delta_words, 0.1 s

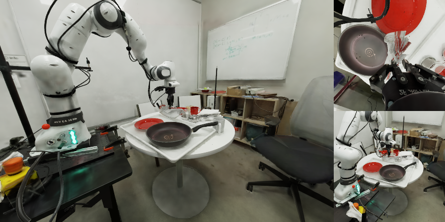R 21 242 915, 0 100 -1, 27 1 96, 28. Camera 414, -2 28 96, 100 5 0

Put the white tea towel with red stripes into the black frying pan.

R left 16 up 7 near 46 tipaway 0 close 28
